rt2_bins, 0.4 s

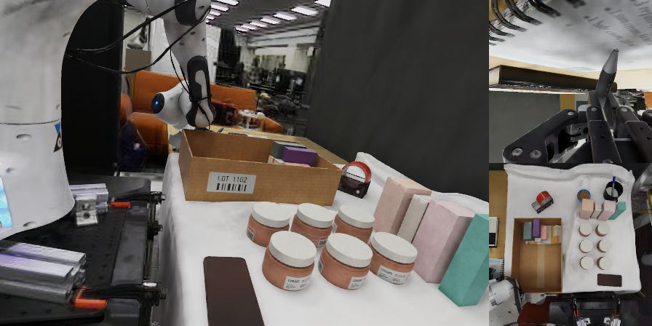R 420 730 49, 67 60 -43, -67 74 -1, 12. Camera 183 -450 347, 31 90 -31, 95 -27 19

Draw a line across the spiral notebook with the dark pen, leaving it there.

0 149 125 127 128 128 128 254
